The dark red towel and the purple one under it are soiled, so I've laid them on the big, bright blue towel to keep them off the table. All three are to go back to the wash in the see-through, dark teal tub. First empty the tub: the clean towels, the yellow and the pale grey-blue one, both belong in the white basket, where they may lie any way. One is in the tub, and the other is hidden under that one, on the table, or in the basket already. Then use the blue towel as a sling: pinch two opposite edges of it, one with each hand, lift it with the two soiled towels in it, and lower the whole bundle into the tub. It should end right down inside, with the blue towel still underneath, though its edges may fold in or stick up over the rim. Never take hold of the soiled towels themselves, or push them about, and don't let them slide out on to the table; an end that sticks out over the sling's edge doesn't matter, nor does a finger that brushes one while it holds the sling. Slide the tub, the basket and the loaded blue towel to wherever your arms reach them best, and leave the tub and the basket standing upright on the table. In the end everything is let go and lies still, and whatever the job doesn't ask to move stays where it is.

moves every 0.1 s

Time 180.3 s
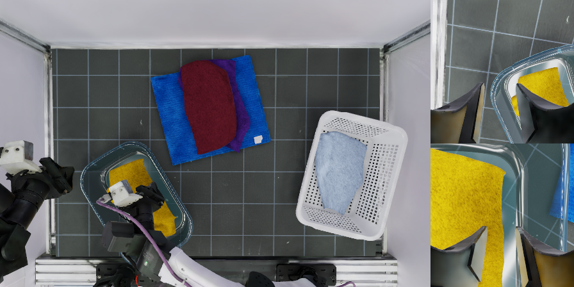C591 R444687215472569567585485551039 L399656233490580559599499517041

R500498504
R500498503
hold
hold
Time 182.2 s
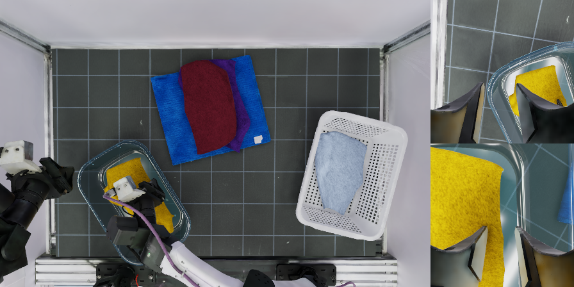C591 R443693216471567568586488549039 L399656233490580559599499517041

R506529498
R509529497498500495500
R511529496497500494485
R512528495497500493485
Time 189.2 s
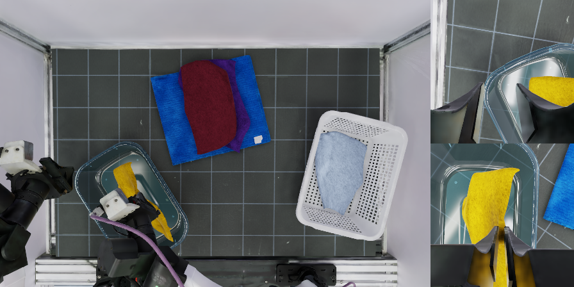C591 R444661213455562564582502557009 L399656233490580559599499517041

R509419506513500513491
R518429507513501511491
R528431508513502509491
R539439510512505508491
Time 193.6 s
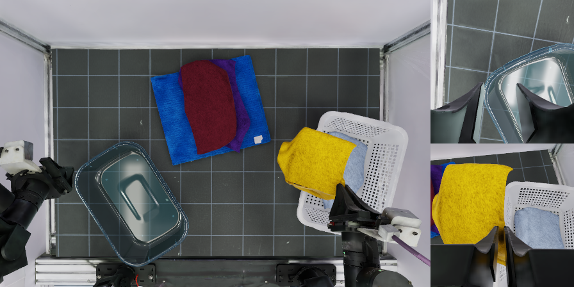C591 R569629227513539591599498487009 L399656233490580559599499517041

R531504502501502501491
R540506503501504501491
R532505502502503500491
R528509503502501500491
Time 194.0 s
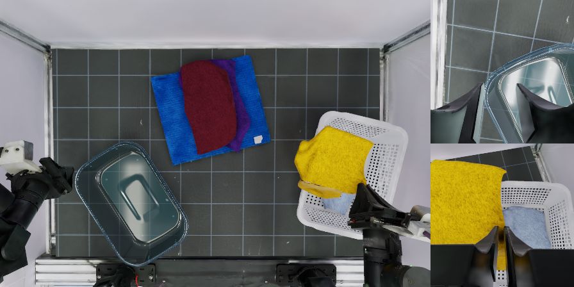C591 R581630227520540589598498479009 L399656233490580559599499517041

R527514505503500500491
R531517506503501501491
R528526507503502501491
R517532509504499500491
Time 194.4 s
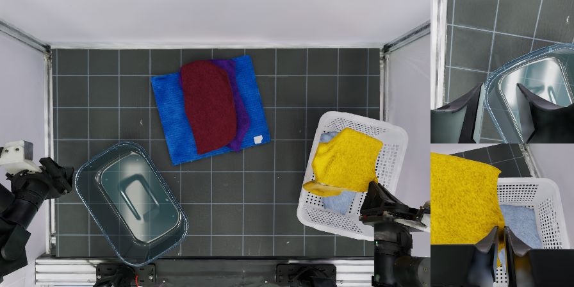C591 R591637227525541588596498473009 L399656233490580559599499517041

R508531510504497500491
R504535510504496500491
R499543509502496501491
R496541508501495501491
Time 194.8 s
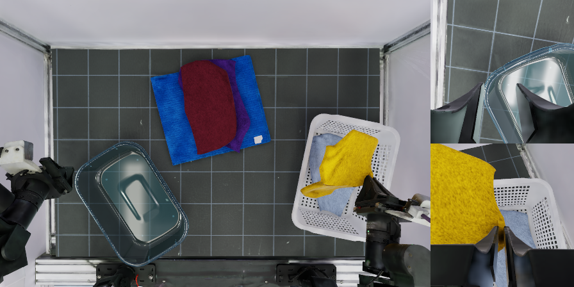C591 R594646229527538588596498472009 L399656233490580559599499517041

R499544508500495502491
R503542509500496502491
R504532509502496501491
R515528508499497502491
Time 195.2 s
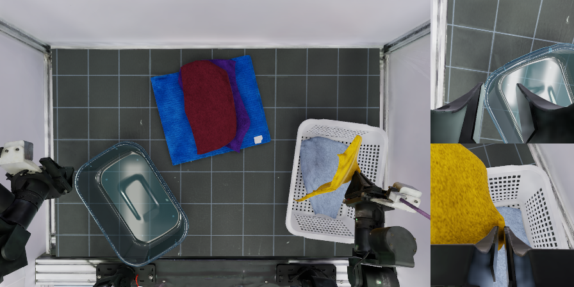C591 R595660229526543587596498473009 L399656233490580559599499517041

R524523507497496503491
R522516506498496502491
R526515506496496502491
R526510508496494502491
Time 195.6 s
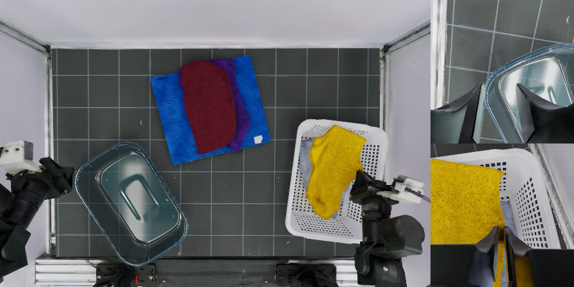C591 R603668229525551582596498472009 L399656233490580559599499517041

R522504509498495502491
R526510507495496503491
R525514505494496503491
R519511505495495502491
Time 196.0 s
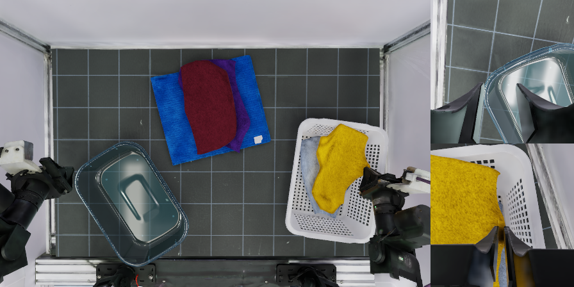C591 R611672231522557579596499473009 L399656233490580559599499517041

R520517502494497502491
R515517501494497502491
R516517502494497502491
R514513501496498502491
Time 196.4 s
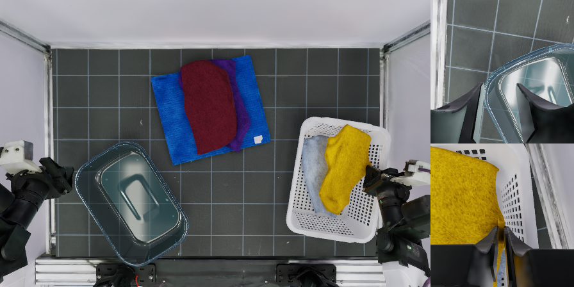C591 R615677232520563575597499475009 L399656233490580559599499517041

R512512499496498502491
R510514497495499502491
R510516497495499502491
R509517496495499503491
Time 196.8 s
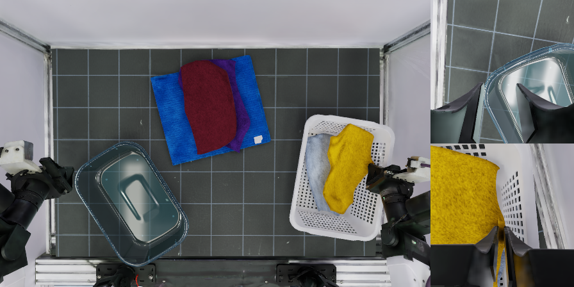C591 R618679233519565574597499476009 L399656233490580559599499517041

R508517494495499503491
R509516494495500503491
R509514495495500502491
R509513496495500502491
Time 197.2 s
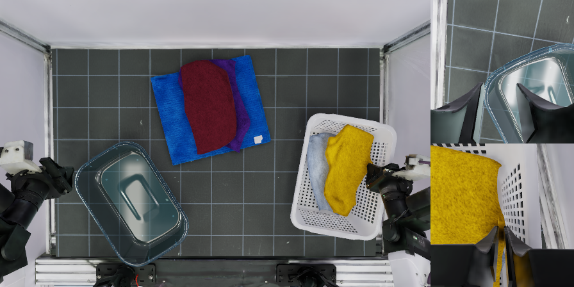C591 R619682232518567572597499477009 L399656233490580559599499517041

R507510495496500502491
R506508495497500502491
R505507494
R505506495
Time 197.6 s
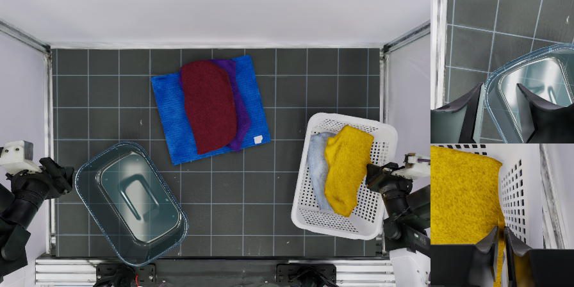C591 R619684232517569570597499477009 L399656233490580559599499517041

R505505496
R505504497
R504504497
R502502498
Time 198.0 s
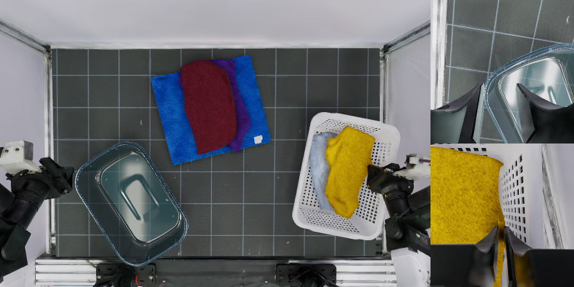C591 R621685231518570569597500476009 L399656233490580559599499517041

hold
hold
R499499501
R499499502
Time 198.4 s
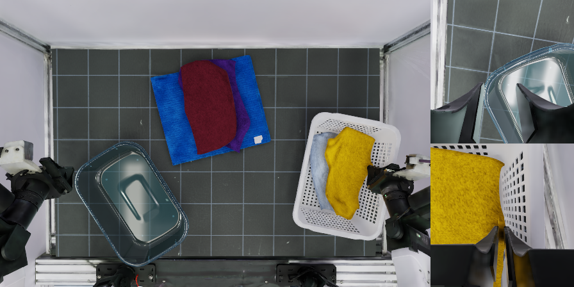C591 R621685231517570569597500476009 L399656233490580559599499517041

R499499502
R499499502
R499499502
R499499502
R499499502
hold
R499499501
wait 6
R500499501501500500514
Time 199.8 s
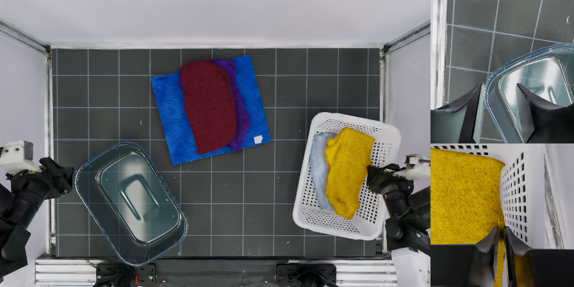C591 R621685231517570569597500476009 L399656233490580559599499517041

R500499501501500500514
R500499501501500500512
hold
hold
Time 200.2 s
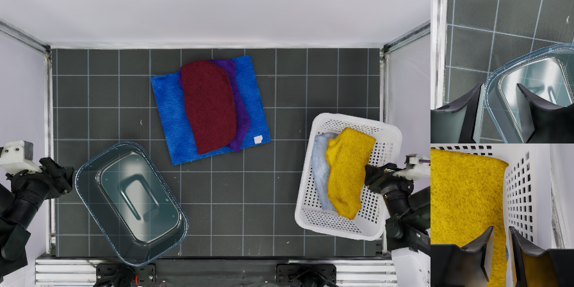C591 R621685231516570569597501477021 L399656233490580559599499517041

hold
hold
hold
hold
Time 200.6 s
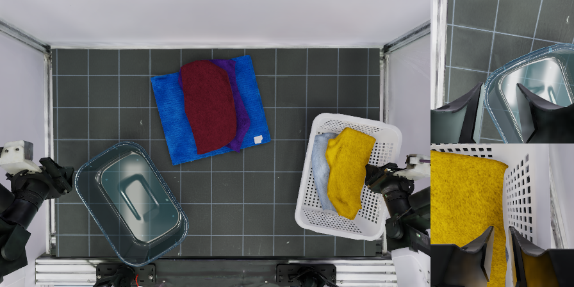C591 R621685231517570570597500477021 L399656233490580559599499517041

R497492498
R493484498499499500500
R487470497499497500500
R483457496499496500500
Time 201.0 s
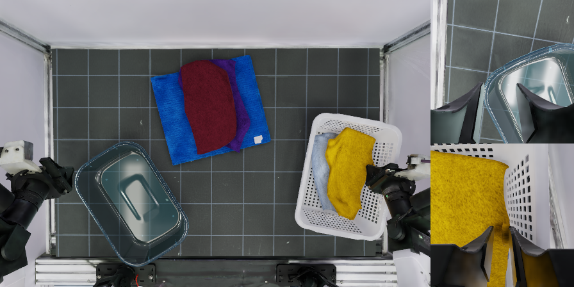C591 R620682231516570570597500477021 L399656233490580559599499517041

R481455496499496500500
R478455495498495500500
R475460492496495501500
R476468490494495502500
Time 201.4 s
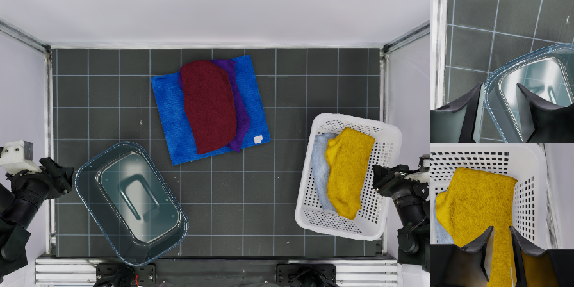C591 R615668233514568572598500482021 L399656233490580559599499517041

R470472496494495502505 L507503505
R465476501495494501505 L514505510
R463480504495494501500 L519507513500499500500
R462489509495495501500 L529511520
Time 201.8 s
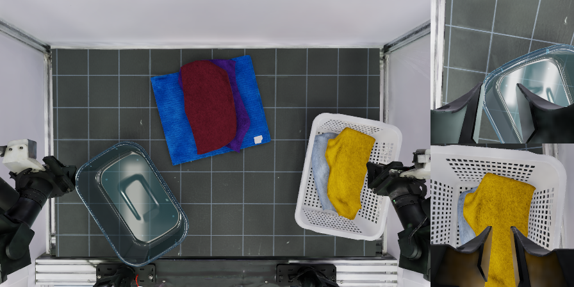C591 R605660236507568573600499491026 L401656234490580559599500517041

R466496512495497501500 L535514525499498499500
R466503517495498501500 L538516528499497499500
R475509512494499502500 L528511523500497499500
R476510514495500502505 L527508525501496500500
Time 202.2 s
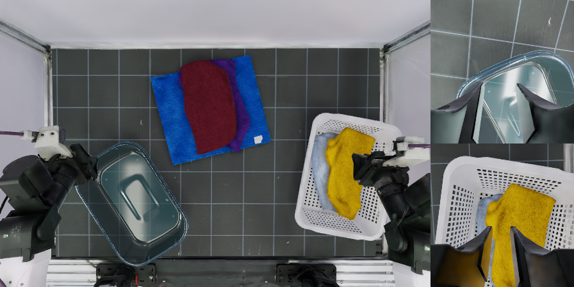C591 R595659242502569572600499498026 L412662240491582556599500516041

R476508516496500501505 L528506526502495500500
R470506522497499500500 L534507531502495500500
R474505518497499500500 L531508525501497500500
R475505519497499500500 L530509524501496500500
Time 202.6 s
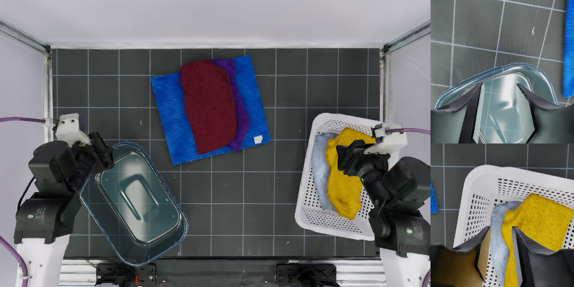C591 R586662248499571570600500502030 L422665246491583556599500517042

R477504520498500500500 L529509524501496500500
R472504525498499500500 L534509528501496500500
R475505518 L531509523501497500500
R475506519498499500506 L531511522500497500500
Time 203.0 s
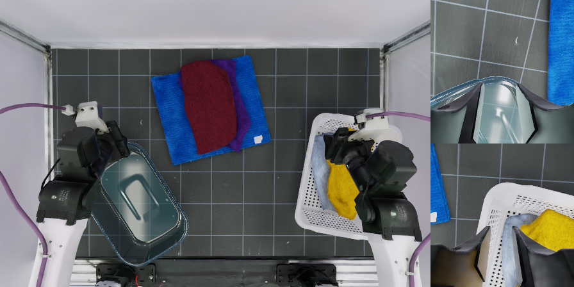C591 R577663255496572570600500506031 L431668253490583555598500518042

R475505520498499500506 L531511521500496500500
R470504525499498500500 L535512526500496500500
R475505519 L530511518499497501500
R474507517497498500500 L528517513498497501500
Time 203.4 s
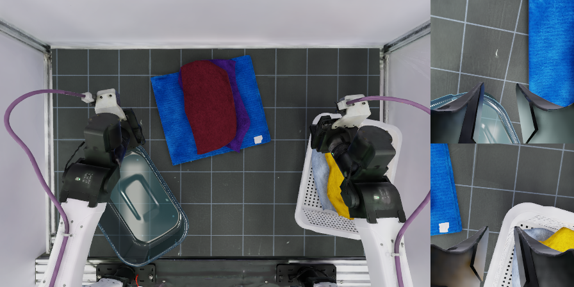C591 R569664262492571570599500511036 L440670261490582557598499520042

R474506519497499500500 L525521510497496501500
R469505525498498499500 L527523514498496501500
R463509524496497499505 L527529513498497501500
R463513522495496499505 L524533510498498501500
